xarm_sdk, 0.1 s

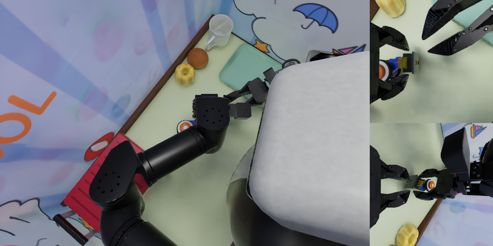R 201 -173 106, 45 74 -50, 86 -52 1, 25. L 237 -98 56, -3 -2 -100, -56 83 0, 68. Camera 200 85 871, 12 -17 -98, -82 -58 0
right.set_servo_cartesian([200.9, -172.6, 106.4, 179.4, -59.9, 59.4])
right.set_gripper_position(233)
left.set_servo_cartesian([237.0, -97.8, 56.3, -179.9, -2.0, -146.2])
left.set_gripper_position(622)

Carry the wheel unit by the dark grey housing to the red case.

right.set_servo_cartesian([200.8, -172.6, 106.4, 179.4, -59.9, 59.4])
left.set_servo_cartesian([237.2, -96.9, 51.1, -180.1, -2.3, -145.9])
left.set_gripper_position(597)
